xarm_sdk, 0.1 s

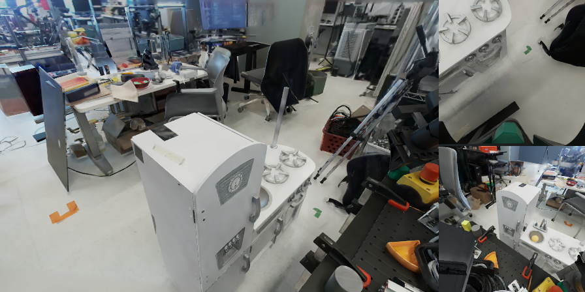R 203 -273 580, 37 -29 -88, -60 -80 1, 54. Camera 232 460 997, 59 -57 -57, -69 -72 1
arm.set_servo_cartesian([203.2, -273.4, 579.8, 179.2, -28.2, -36.4])
arm.set_gripper_position(620)

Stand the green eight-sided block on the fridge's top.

arm.set_servo_cartesian([209.2, -275.3, 572.6, 179.6, -27.3, -36.1])
arm.set_gripper_position(134)
